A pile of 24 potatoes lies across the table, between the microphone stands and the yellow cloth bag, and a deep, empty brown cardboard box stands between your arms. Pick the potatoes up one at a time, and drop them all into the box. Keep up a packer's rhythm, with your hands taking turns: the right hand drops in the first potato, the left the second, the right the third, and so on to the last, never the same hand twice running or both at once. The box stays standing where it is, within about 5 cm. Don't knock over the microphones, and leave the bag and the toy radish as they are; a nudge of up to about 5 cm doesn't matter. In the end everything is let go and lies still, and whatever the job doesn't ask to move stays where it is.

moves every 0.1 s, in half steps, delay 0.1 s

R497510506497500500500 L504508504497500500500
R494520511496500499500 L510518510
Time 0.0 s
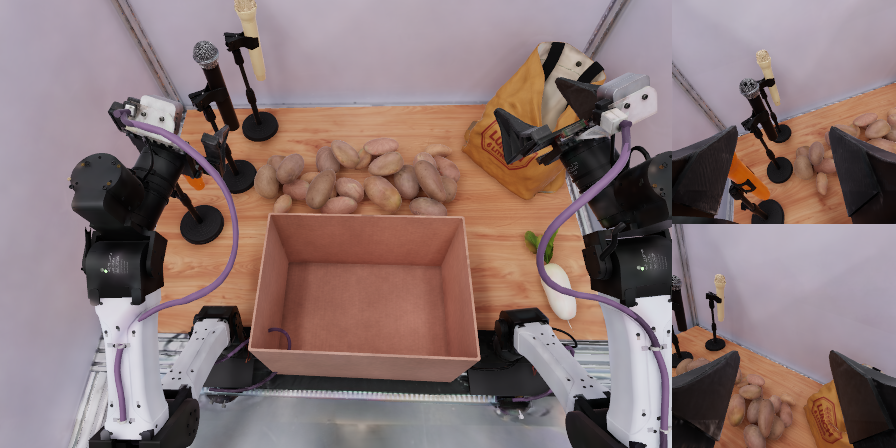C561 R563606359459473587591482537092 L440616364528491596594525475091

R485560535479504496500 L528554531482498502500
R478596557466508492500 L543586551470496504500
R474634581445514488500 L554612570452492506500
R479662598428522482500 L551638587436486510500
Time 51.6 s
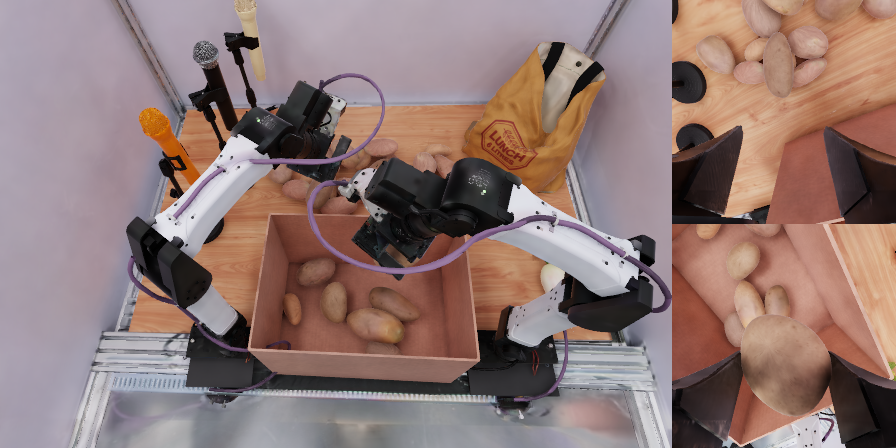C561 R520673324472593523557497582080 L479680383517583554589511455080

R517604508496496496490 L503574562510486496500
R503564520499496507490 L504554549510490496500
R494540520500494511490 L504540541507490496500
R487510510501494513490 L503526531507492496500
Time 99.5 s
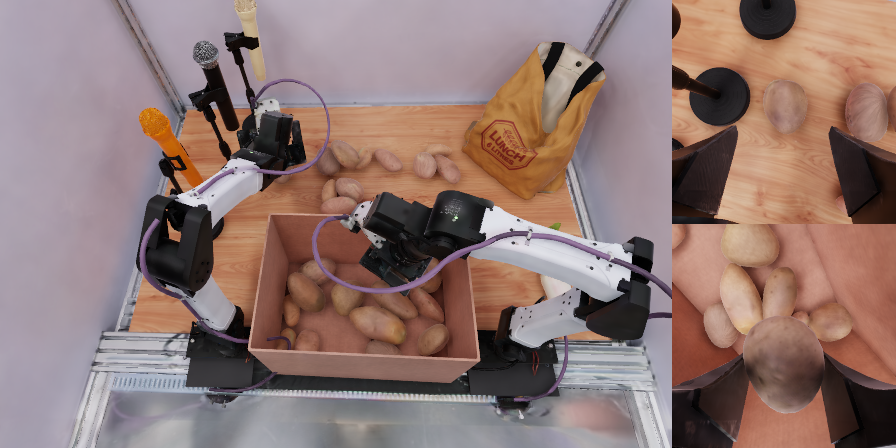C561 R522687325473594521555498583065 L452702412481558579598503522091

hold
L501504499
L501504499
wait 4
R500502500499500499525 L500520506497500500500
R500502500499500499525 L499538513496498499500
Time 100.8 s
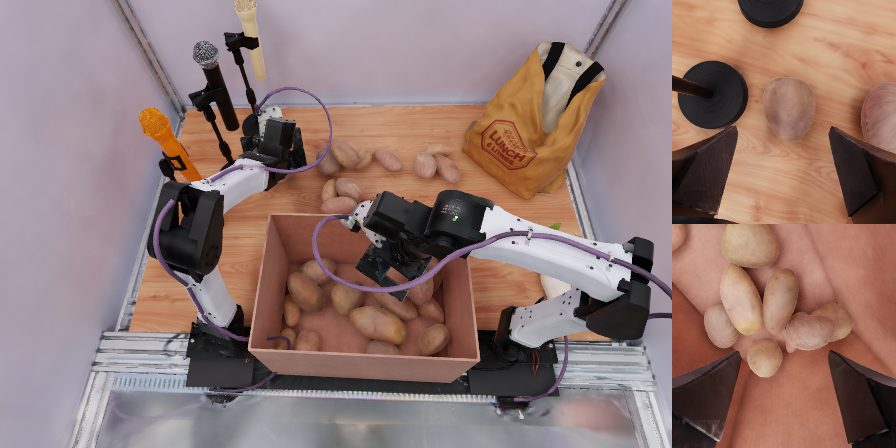C561 R522687326472594521555498583089 L450715415477562575597506525091

L499568547508502494500
L504548549511504494500
L506530542511506494500
L507518535510506496500
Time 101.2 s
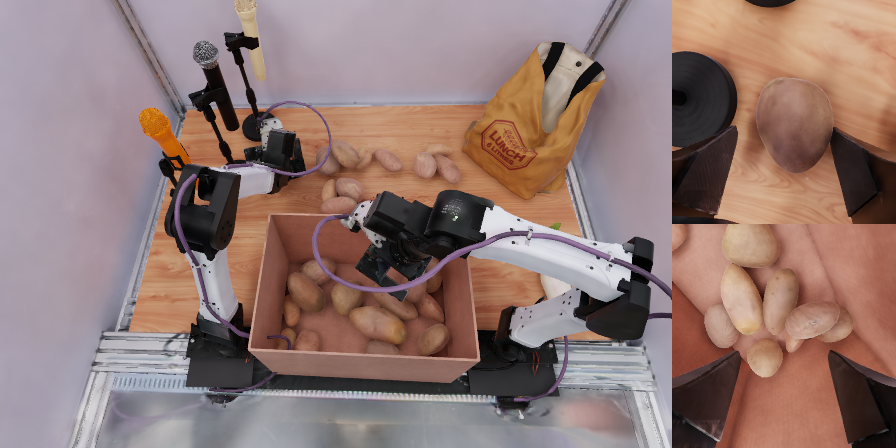C561 R522687326472594520555498583089 L448731420476564573596505527091

L506506528508506497500
L506500523507506499500
L507496518504506499500
L506492514504506499500
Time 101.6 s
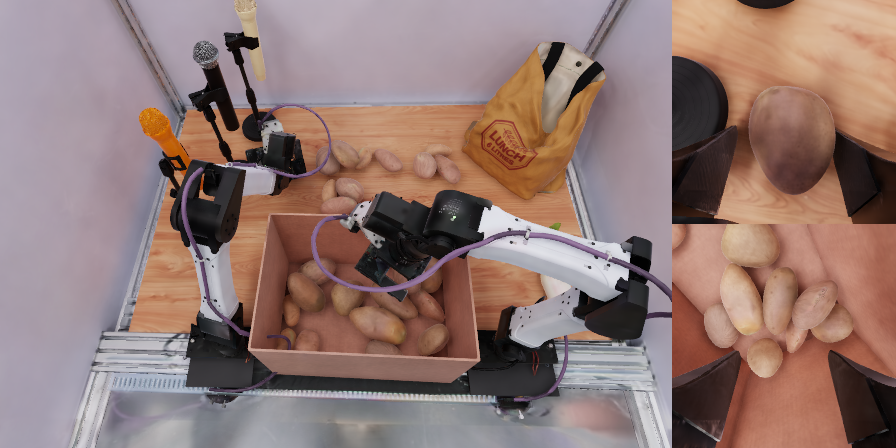C561 R522687326473594520555498583089 L447733423477562575596504527091

L506492511503506500500
L506492511
L506494511
L504494510
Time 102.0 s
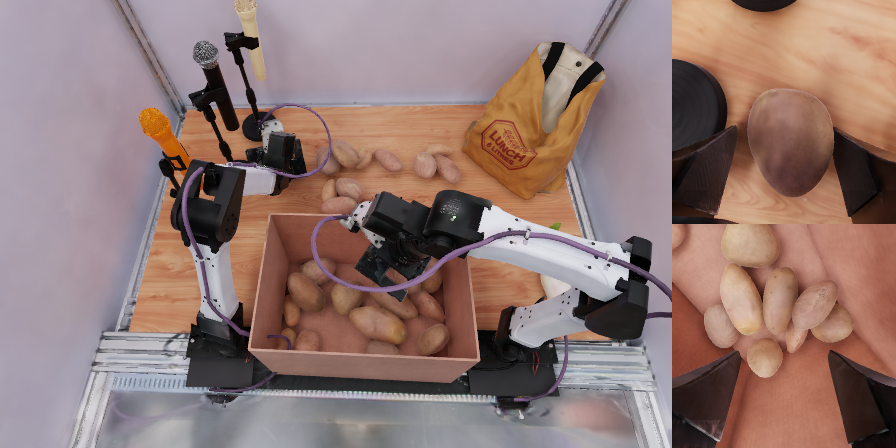C561 R522687326473594520555498583089 L448733423477562575597504525091

L504494510
L504494507
L503494506
L503494506
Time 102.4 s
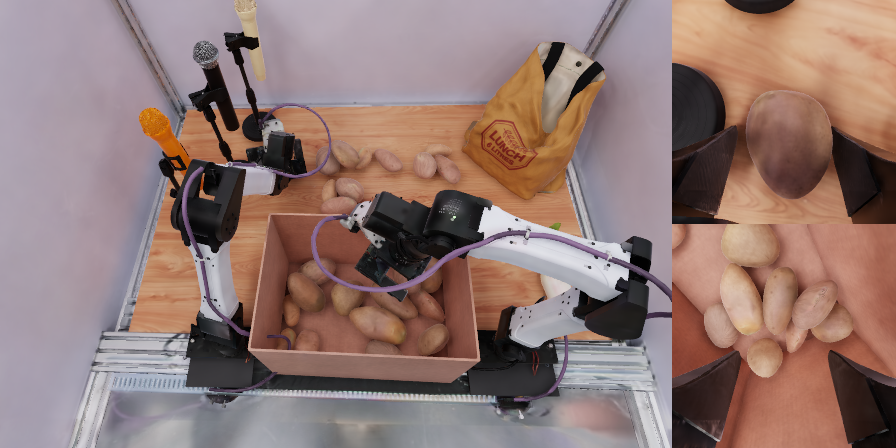C561 R522687326473594520555498583089 L448733423479562576597504524091

L503494506
L501494504
L500494503
hold
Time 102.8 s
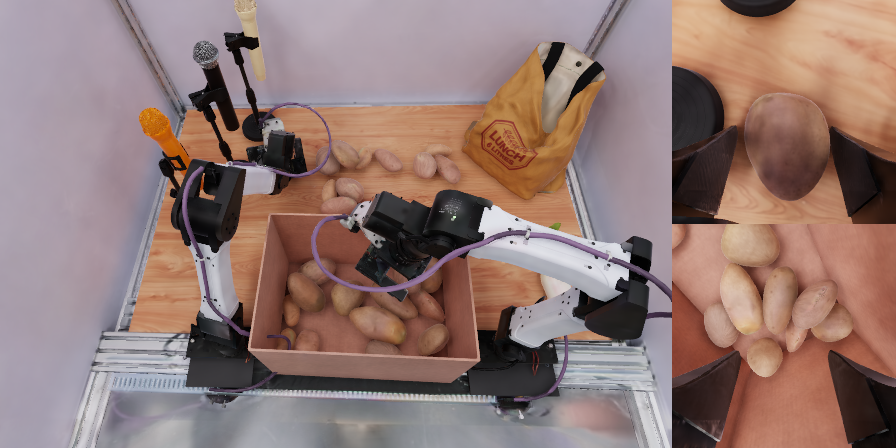C561 R522687325473594520555498583089 L448733424479561576597504524091

hold
R499492499501500501489 L500498500501498499460
R499484499501502501489 L500498500501498499460
R501452496504502504491 L500498500501498499460
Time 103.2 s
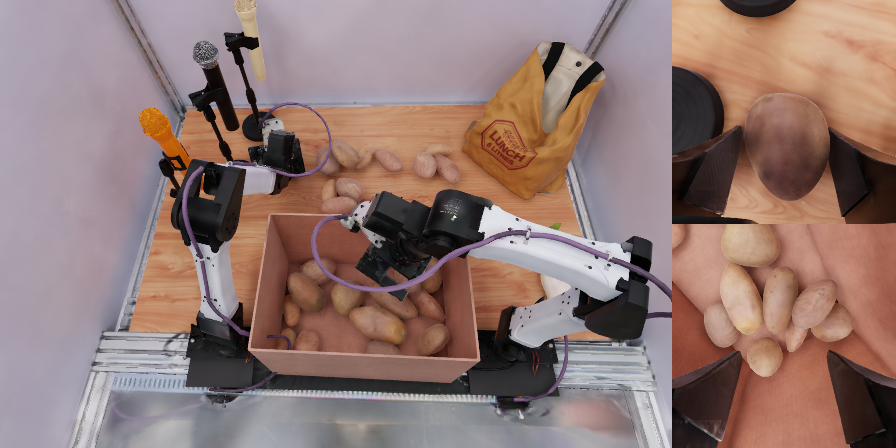C561 R522686326473594520555498583083 L448732424479561576597504524074

R504428490504504507500 L501498499501498499460
R517404491507504510500 L501490499501498499460
R533396496509508508500 L504482499501498499460
R548408522510510507500 L517448491
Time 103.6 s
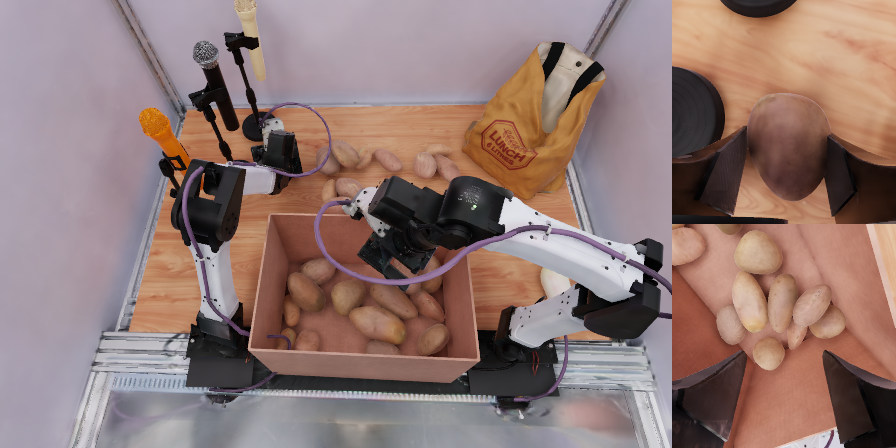C561 R521674326466591523556500583078 L448732424479561576597504524067

R561420552511512506500 L534416483
R564440583511512503500 L573380463504502499490
R561450594513506504500 L613348449510508499490
R547462597513500504500 L644334434516516496490
